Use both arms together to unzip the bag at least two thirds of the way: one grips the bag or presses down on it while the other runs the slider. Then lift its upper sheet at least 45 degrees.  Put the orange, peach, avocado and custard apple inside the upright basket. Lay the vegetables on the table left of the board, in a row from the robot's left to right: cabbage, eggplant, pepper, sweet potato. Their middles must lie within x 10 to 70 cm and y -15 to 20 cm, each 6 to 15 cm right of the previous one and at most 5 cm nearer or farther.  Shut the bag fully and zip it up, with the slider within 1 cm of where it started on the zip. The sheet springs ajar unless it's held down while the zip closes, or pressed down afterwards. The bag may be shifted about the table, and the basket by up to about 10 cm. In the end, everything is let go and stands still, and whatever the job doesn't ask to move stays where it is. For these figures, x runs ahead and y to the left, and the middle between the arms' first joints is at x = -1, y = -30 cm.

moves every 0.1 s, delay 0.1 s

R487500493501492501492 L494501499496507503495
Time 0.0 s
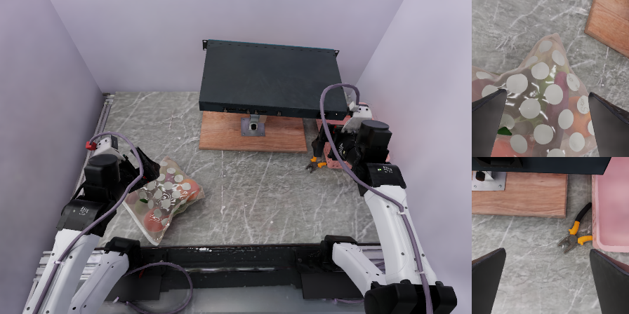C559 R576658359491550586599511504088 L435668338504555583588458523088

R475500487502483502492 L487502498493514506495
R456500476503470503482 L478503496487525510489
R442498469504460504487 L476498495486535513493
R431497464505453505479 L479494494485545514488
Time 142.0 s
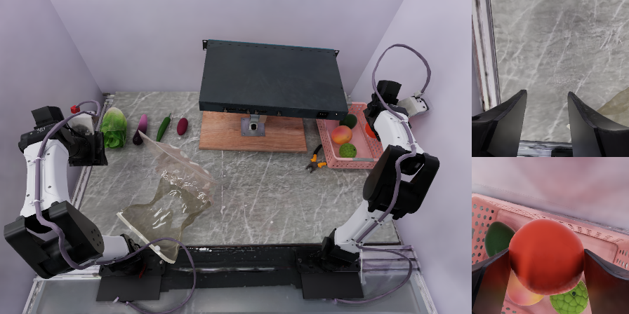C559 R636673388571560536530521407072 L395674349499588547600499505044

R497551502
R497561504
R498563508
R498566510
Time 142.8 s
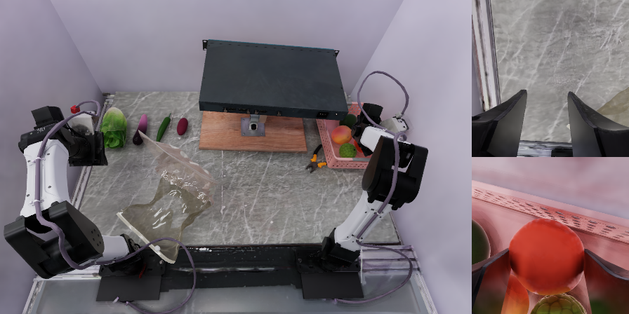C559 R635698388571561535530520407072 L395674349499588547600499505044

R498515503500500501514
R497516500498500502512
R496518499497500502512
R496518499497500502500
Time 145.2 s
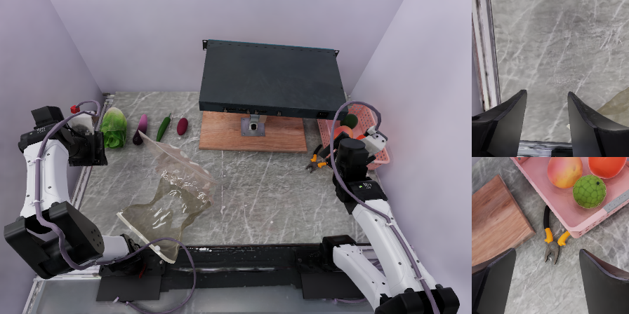C559 R588667356541541581579528446067 L395673349499588548600499505044

R409478474515449490495
R410474470519449492492
R410471465522450493495
R413472458523451495493
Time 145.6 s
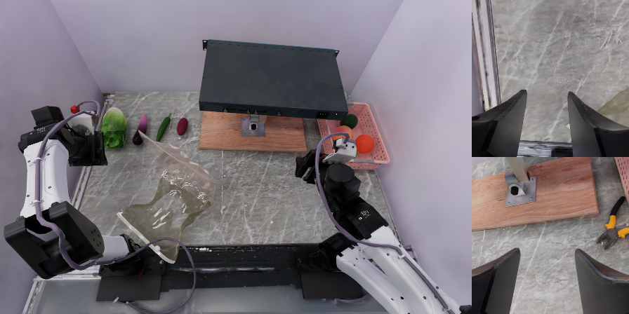C559 R556661345490525596597526504056 L395673349499588548600499505044

R415470453525453497500
R420468447526455500500
R422467443527457503500
R427466443526461504500
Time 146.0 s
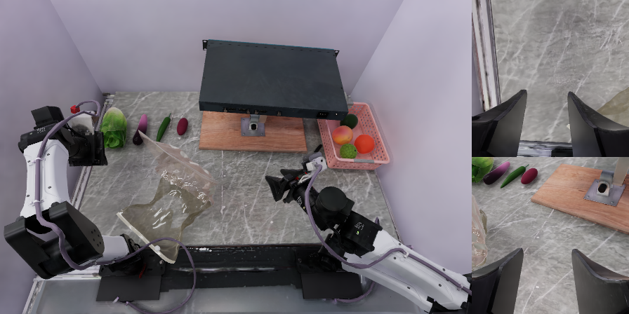C559 R530657330444509582582517554051 L395673349499588548600499505044

R431464445526465506500
R440467459522473505500
R449468470519479505500
R469470484515487506500
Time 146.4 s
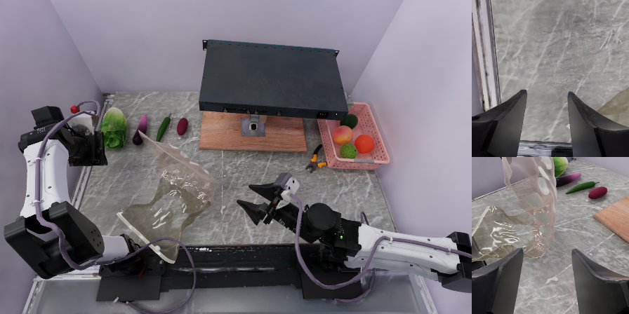C559 R508654314418497557557504582051 L395673349499588548600499505044

R484468491511493508500
R494466494508495509500
R497466495507496509500
R498472497505497507500
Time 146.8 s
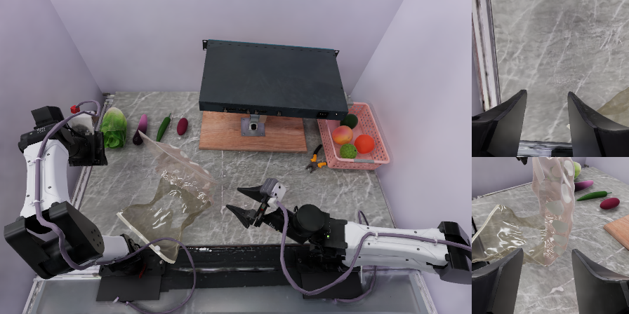C559 R503654312415495552552498585051 L395673349499588548600499505044

R498474497505497506500
R499477497504498506500
R499483498503498505500
R500492499
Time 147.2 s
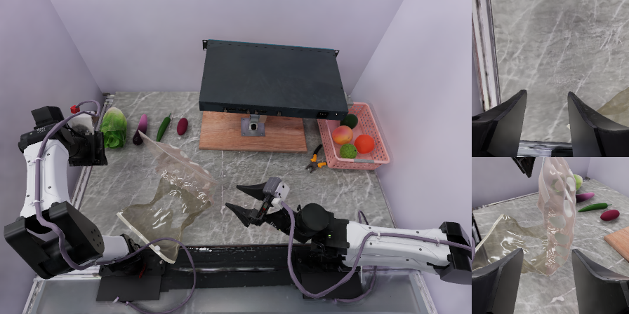C559 R502649311414488550550498586051 L395673349498588548600499505044

hold
R500502500
R500502501
R500503501
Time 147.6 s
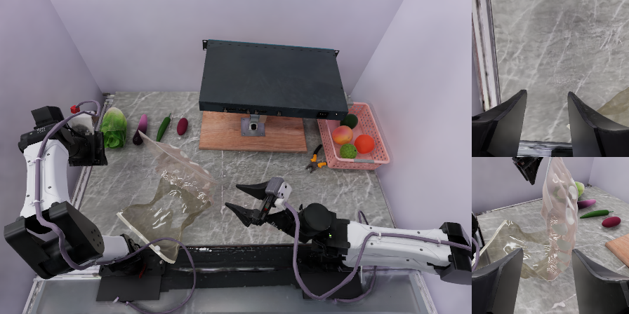C559 R502647310414486548549497587051 L395673349498588548600499505044

R500502501
R500502501
R500503501
R500503501
R500503501
R500502501
R492502508
R485501515
R477498520
R473497520
R473491515500498503500
R475485513500498505500
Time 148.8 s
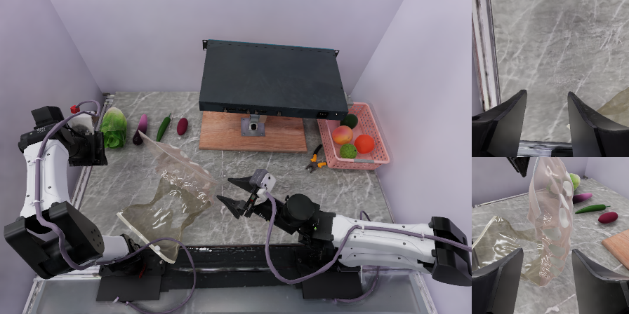C559 R496650317414492551551495586051 L395673349498588548600499505044

R475480511501498507500
R475482511501498507500
R483488507500498505500
R491490503500498505500
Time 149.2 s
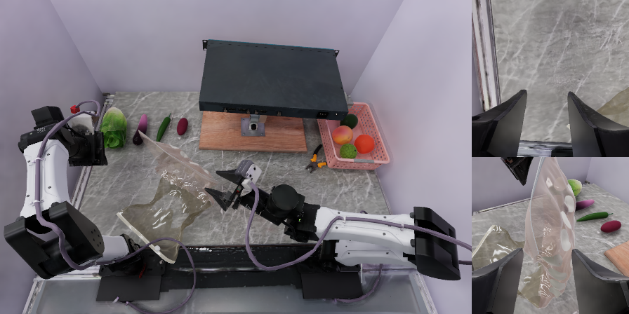C559 R487648322414491550550495586051 L395673349498588548600499505044

R498490499500499505465
R500490499500499505465
R500492499500499504475
R500493499499499503500
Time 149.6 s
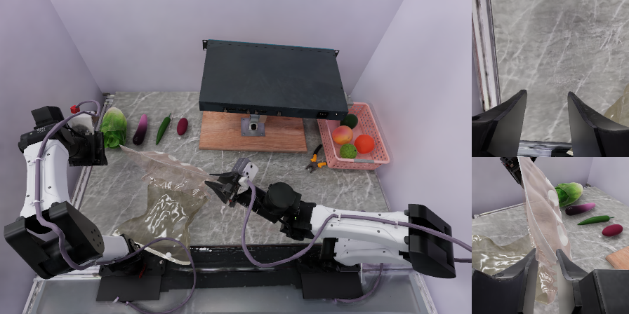C559 R486647322414490549550496587018 L395673349498588548600499505044

R500494499500500503500
R501495500
R501496500
R493499490505500496500
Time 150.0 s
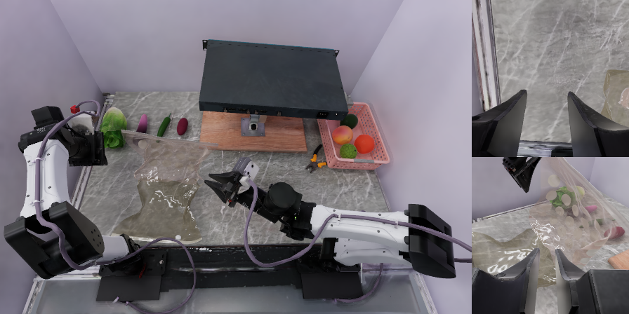C559 R486646322414488549549497587017 L395673349498588548600499505044

R486501481511500491500
R478504470518500485500
R472511464522501479500
R473522467525504475500
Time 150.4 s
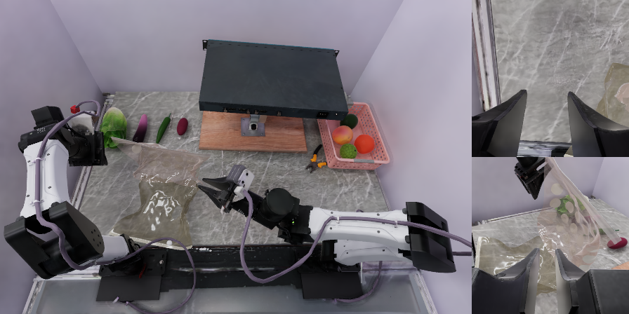C559 R481643315412486544546489588017 L395673349498588548600499505044

R474526470527506473500
R477531472529507472500
R478532473530507472500
R479536473530506473500
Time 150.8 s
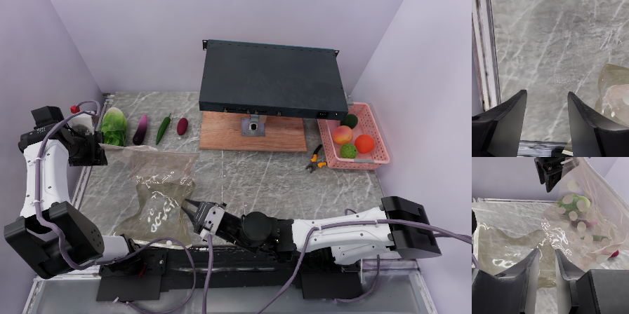C559 R471648302409493541540461583017 L395673349498588548600499505044

R480539474530506473500
R481543475530505474500
R482544476530505475500
R486539481528504478500
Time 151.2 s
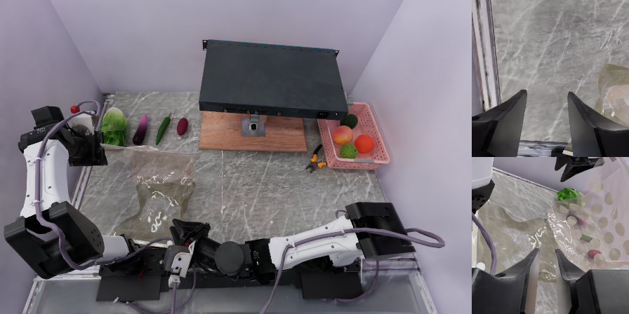C559 R463659292409504542529433568017 L395673349498588548600499505044

R488534484526504481500
R495520492519503487483
R499508497512503493483
R503501500507503496490
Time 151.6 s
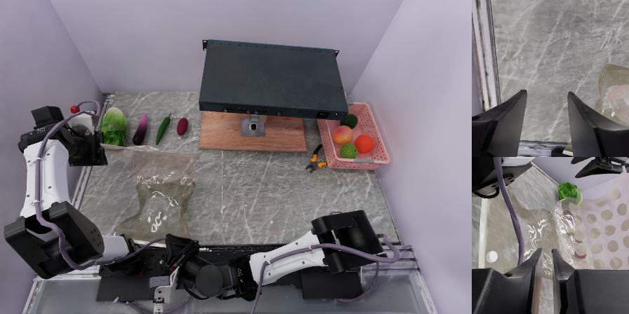C559 R459669287411511544516416552005 L395673349498588548600499505044

R503499500505502498500
R502500499504502498500
R502502498504501498500
R504510504507501494500
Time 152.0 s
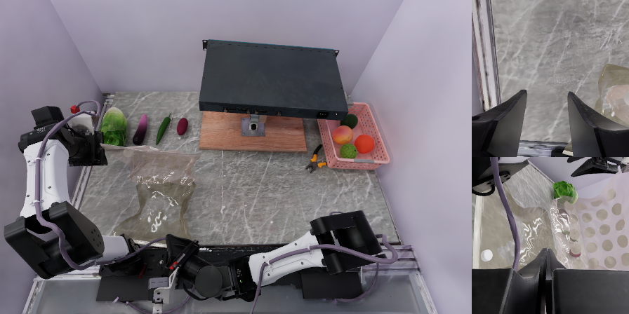C559 R459669288412510546517415549000 L395673349498588548600499505044

R505519511510501491500
R507527518512501489500
R509533522513501487500
R512538527514502485500
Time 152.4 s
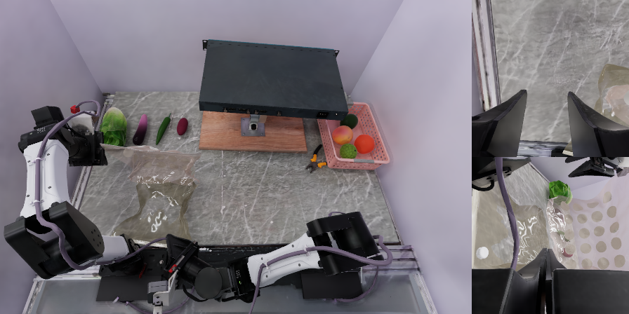C559 R459670289412510547513410542000 L395673349498588548600499505044

R512537528513501485500
R512535526513500486500
R512534524512499487500
R509526517509499490500
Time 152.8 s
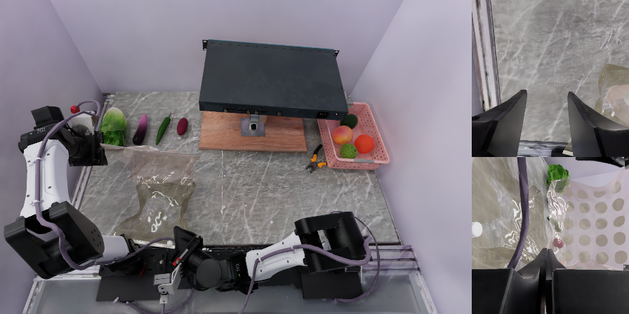C559 R462678296415514551503405530000 L395673349498588548600499505044

R507519510506499493500
R505511505503498496500
R505510504501498497500
R506512504500499496500
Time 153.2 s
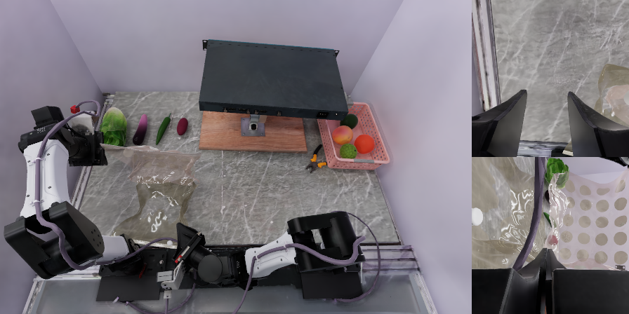C559 R462681299416514552499403524000 L395673349498588548600499505044

R506513504500499496500
R505512504500500496500
R503508502
R501505501
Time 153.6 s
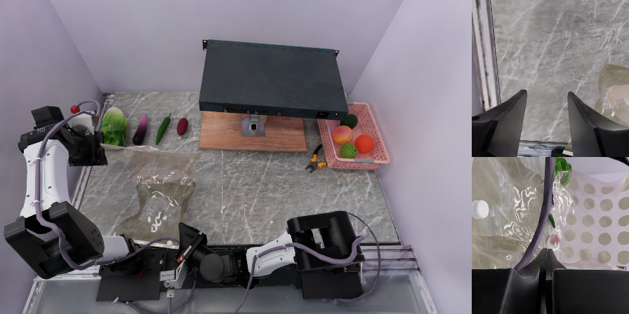C559 R464683300416516551497403524000 L395673349498588548600499505044

R501504500
R501504500
R501503500
R501503500
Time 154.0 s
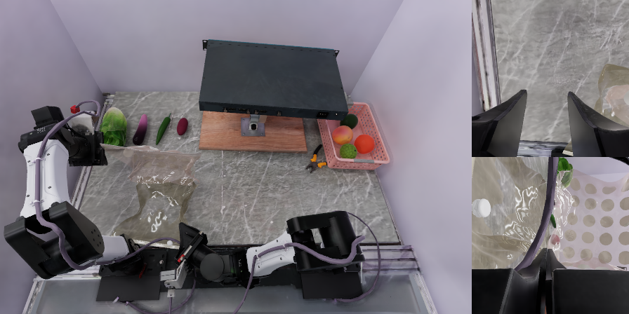C559 R464683300416516551496403524000 L395673349498588548600499505044

hold
hold
hold
hold
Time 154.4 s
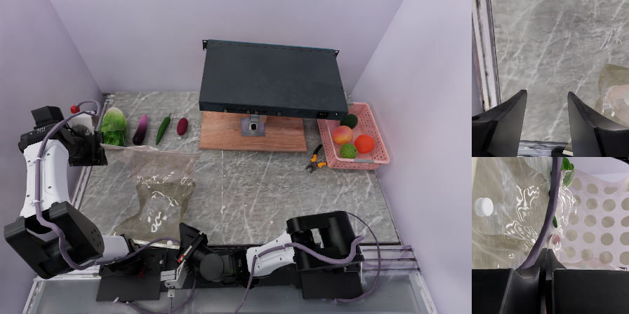C559 R464684300416517551495403524000 L395673349498588548600499505044

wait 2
R506495502493496505500
R511490503486492509500
R518478512474489517514
R519457519465487528508
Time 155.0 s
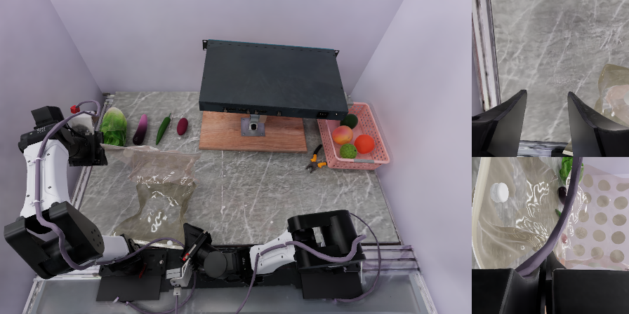C559 R467688302415521548493405529000 L395673349498588548600499505044

R519441532456487537520
R521439539452487540511
R522439543451486540525
R524440540453483539516
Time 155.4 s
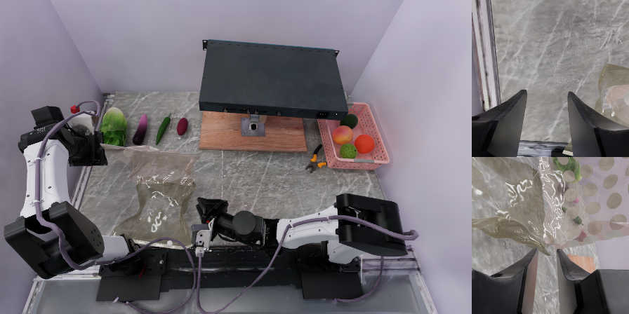C559 R477675318409511541519424562022 L395673349498588548600499505044

R525440535456479535525
R527440530459475531515
R521443521463468525512
R514438515467463522500
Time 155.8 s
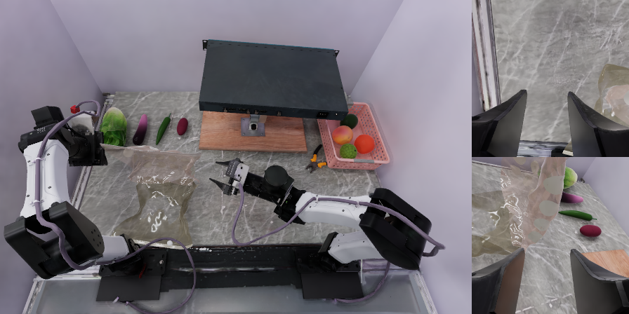C559 R489663338406497535534466588049 L395673349498588548600499505044

R500446500474462516500
R491463488478463509500
R489478478486471504500
R492482479493480502500
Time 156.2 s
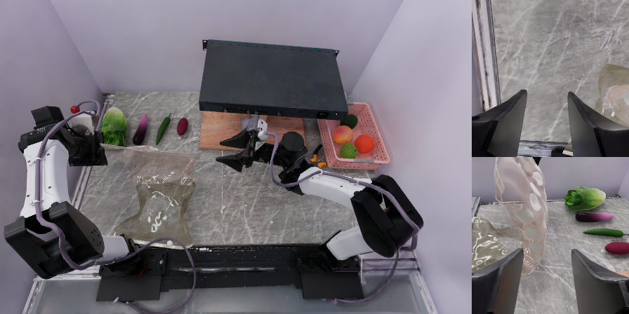C559 R492652345401488512513497599050 L395673349498588548600499505044

R497483486499489502500
R499483493502494503500
R499482497504497503500
R499482500505498503500
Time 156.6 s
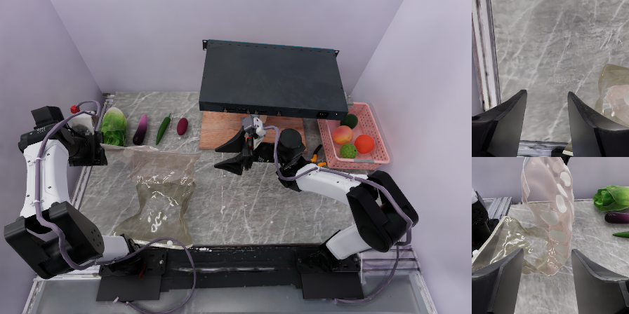C559 R490651341401489501500505600050 L395673349498588548600499505044

R499484501505499503500
R500489501503500502500
R500495500
R501498500
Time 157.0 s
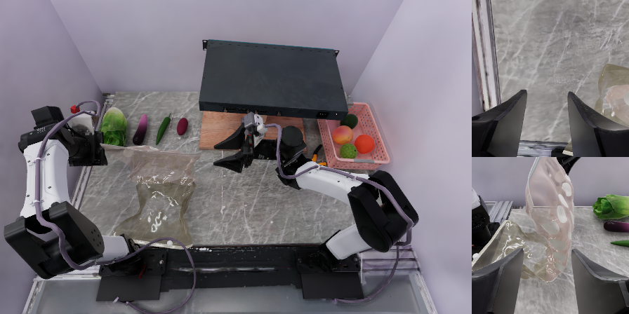C559 R490648341401487499498502600050 L395673349498588548600499505044

R501498500
R500498500
R500498500
hold
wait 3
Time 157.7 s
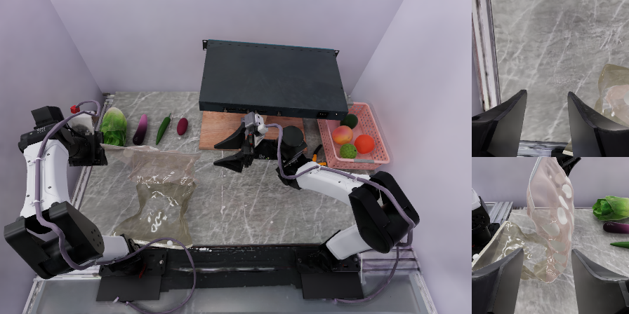C559 R490647341401487499498501600050 L395673349498588548600499505044

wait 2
R494494494
R488488487
R480485484
R474485483
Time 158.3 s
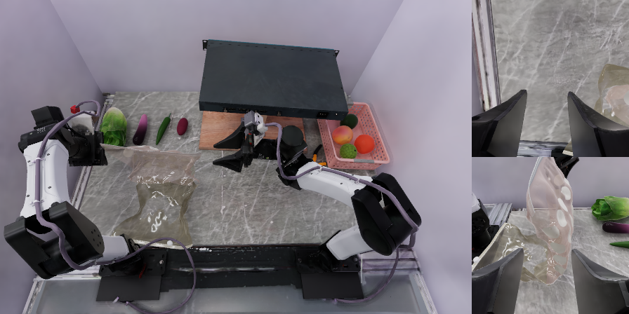C559 R489645339401486500499502600050 L395673349498588548600499505044

R471493491
R470501498
R469505502
R468510504499501497500
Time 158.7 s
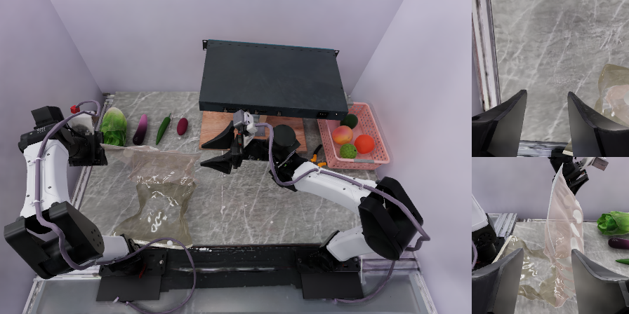C559 R481638335401484498498500600050 L395673349498588548600499505044

R476514504499501497500
R485514503499501497500
R492513502499501498460
R494510501500500498460
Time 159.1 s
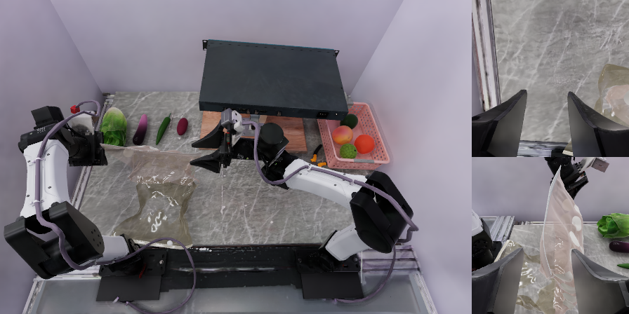C559 R476639336401485499499501600045 L395673349498588548600499505044

R494510500500500498460
R494510499500499498486
R495510499500499498494
R497507500
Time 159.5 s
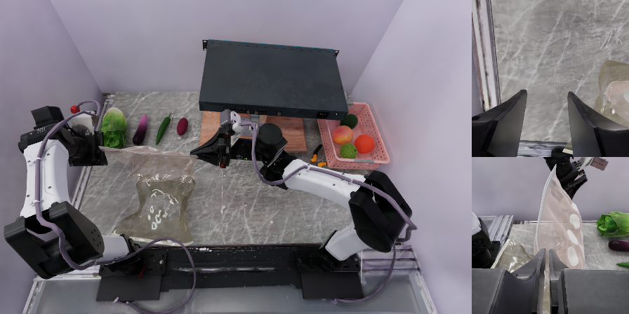C559 R475640336401486500500501600004 L395673349498588548600499505044

R499504500
R499503499
R500502499
R500502499
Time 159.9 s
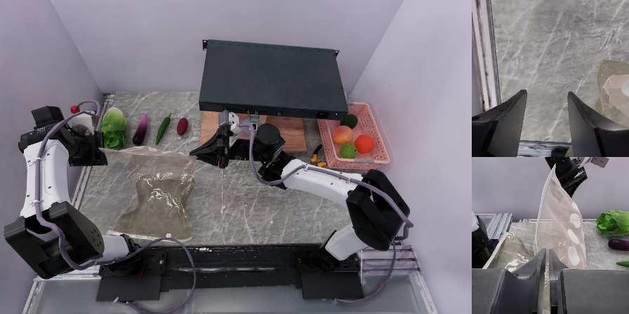C559 R474641336401486500500500600003 L395673349498588548600499505044

R500501499
hold
hold
R503502488505502499497
R505503478512504498497
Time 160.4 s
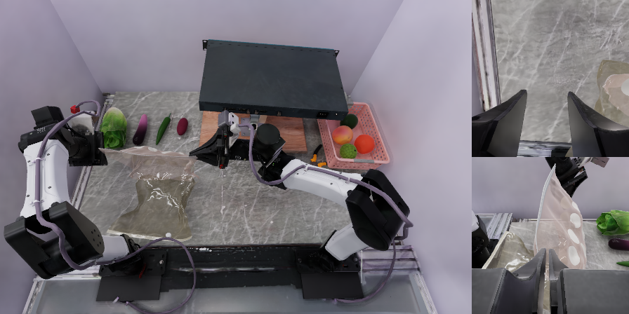C559 R474641336401486500500500600003 L395673349498588548600499505044

R508505468517507497497
R513505465521509497497
R513507469523511496497
R511511474524513496497
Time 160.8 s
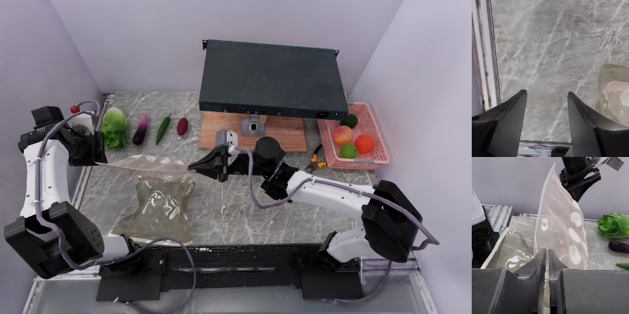C559 R474642325401489499501486599003 L395673349498588548600499505044

R508516478524514494497
R507520481524515493497
R507522484524516493497
R507524487525516493497
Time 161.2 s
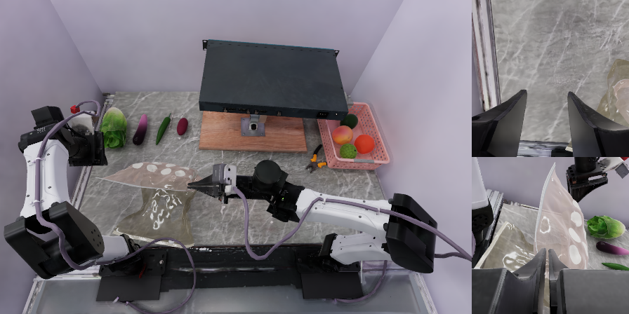C559 R474646314400493504506465594003 L395673349498588548600499505044

R506525489525516492497
R505525492525516492497
R505525494524516492497
R504527496524516492497
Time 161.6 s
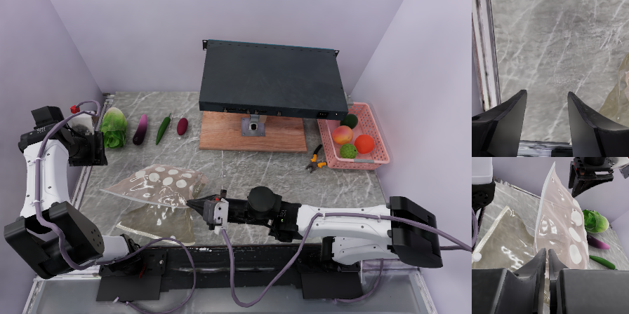C559 R473653305401500511509445583003 L395673349498588548600499505044

R503530499524516492497
R502530500524516492497
R502530502523515492497
R502529502523514492497
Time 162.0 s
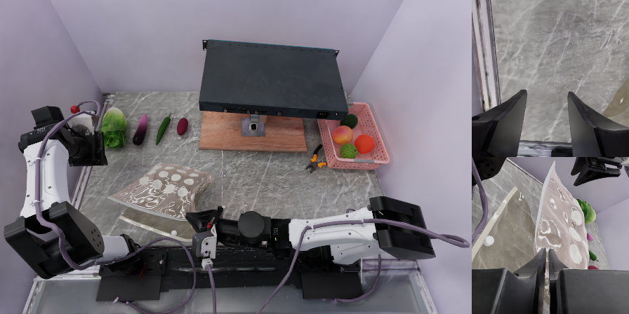C559 R472663300402508519508427568003 L395673349498588548600499505044

R502529503523512493497
R503529503523510493497
R503528503522508494498
R503525503522506494498
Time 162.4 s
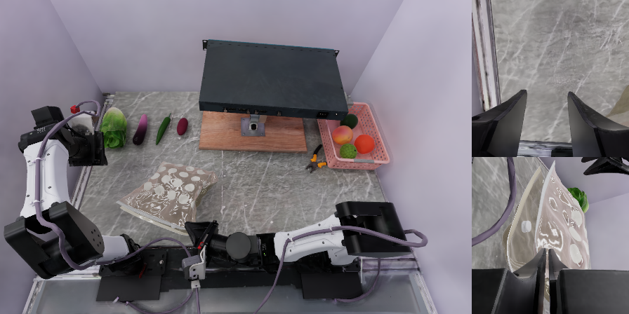C559 R470674297405514527502415552003 L395673349498588548600499505044

R505513505515505497498
R507504507509505500498
R508495508504504503498
R508494507502504504498
